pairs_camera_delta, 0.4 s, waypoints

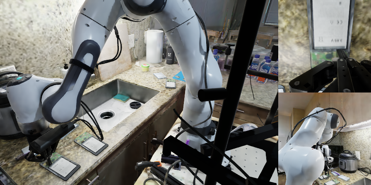R -342 262 692, 1 88 47, -49 41 -77, 0. Camera 577, 0 -88 -47

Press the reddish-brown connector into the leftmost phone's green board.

position x=+3 y=+7 z=+3 rotation rx=+0.1 ry=-0.5 rz=+0.1 grip=-1
